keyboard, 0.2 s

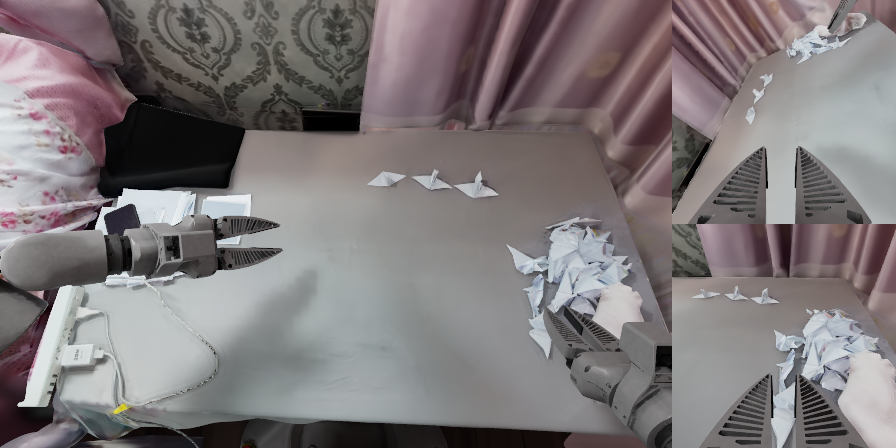R 373 641 155, 0 67 74, 100 0 0, 29. L -142 589 291, 72 58 37, 9 45 -89, 38. Camera 716, -3 88 48, 100 4 0

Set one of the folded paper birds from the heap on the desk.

R> z2 L> d20 r2 s2 i1 e7 j1 x1
